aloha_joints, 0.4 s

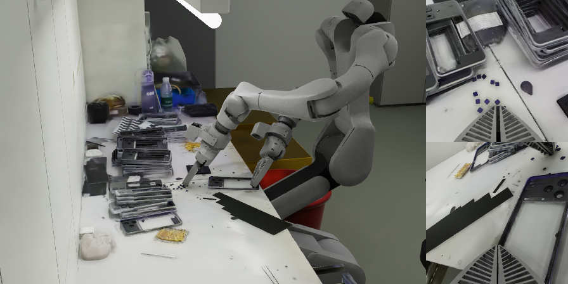R joints -106 -12 -28 -136 56 -51 -38, 379 116 20, 58 54 -61, 23 -83 -51, 0. L joints 20 44 80 -99 -104 46 40, 604 53 17, 46 -24 -86, -46 -89 0, 1. Camera 852 1772 809, -18 -92 -35, -98 19 0
[0.348, 0.762, 1.392, -1.724, -1.817, 0.801, 0.700, 0.01, -1.846, -0.212, -0.488, -2.367, 0.984, -0.892, -0.655, 0.00]

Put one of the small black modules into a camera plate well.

[0.326, 0.784, 1.376, -1.779, -1.879, 0.821, 0.756, 0.00, -1.846, -0.212, -0.488, -2.367, 0.984, -0.892, -0.655, 0.00]
